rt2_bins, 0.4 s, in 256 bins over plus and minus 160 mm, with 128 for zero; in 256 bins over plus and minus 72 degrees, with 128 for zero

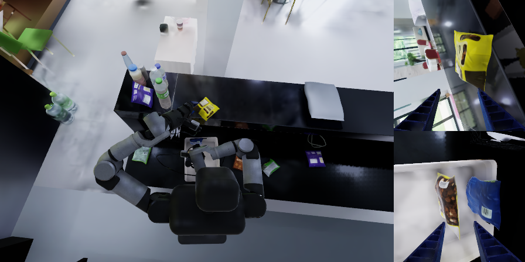R 341 38 146, 39 7 -92, 92 -4 39, 45. L 500 46 488, 59 -63 -50, -35 36 -86, 61. Camera 54 54 1281, 36 -2 -93, -1 -100 1

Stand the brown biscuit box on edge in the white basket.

0 128 128 134 129 128 128 41 128 128 128 128 128 128 104
